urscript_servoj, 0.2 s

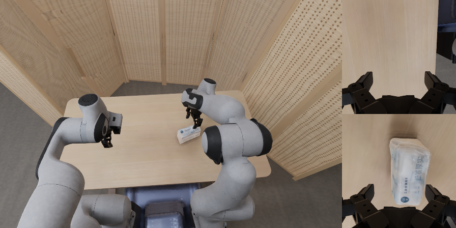R joints -6 13 8 -124 15 123 15, 500 -188 133, -23 25 -94, -91 -39 12, 85. L joints -1 -41 0 -153 1 112 46, 331 250 306, 0 1 -100, -100 3 0, 85. Camera -83 -39 1175, 53 -2 -85, -4 -100 0
servoj([-0.1121, 0.2329, 0.1405, -2.1655, 0.2674, 2.1522, 0.2602]) # right
rq_move(1) # right
servoj([-0.0132, -0.7165, 0.0015, -2.6648, 0.0105, 1.9499, 0.8010]) # left
rq_move(0) # left

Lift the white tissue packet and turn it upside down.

servoj([-0.1578, 0.1789, 0.1503, -2.2476, 0.3938, 2.1868, 0.1318]) # right
